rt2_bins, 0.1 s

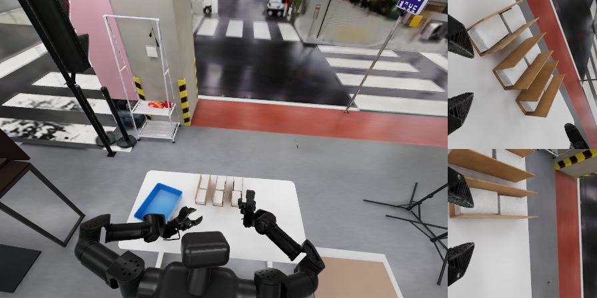R 553 -187 162, 76 -1 -64, -2 -100 -2, 50. L 435 106 138, 68 -47 -56, -62 -78 -10, 50. Camera -95 -68 1330, 68 5 -73, 10 -99 3

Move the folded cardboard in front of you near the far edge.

1 128 128 128 128 128 128 119 128 128 128 128 128 128 119
